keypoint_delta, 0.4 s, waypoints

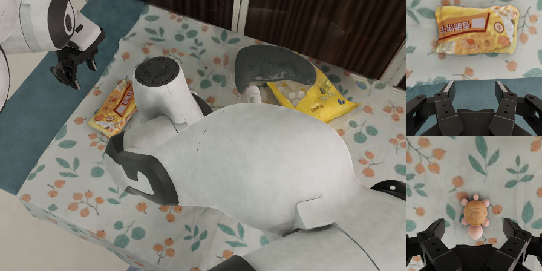R -72 791 372, 0 100 0, 94 0 -35, 85. L -304 775 606, 3 100 -1, -48 0 -88, 58. Camera 865, 0 87 49, 100 0 0

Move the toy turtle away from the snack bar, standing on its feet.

R499502500500500498501499501 L500503501499499495503500502
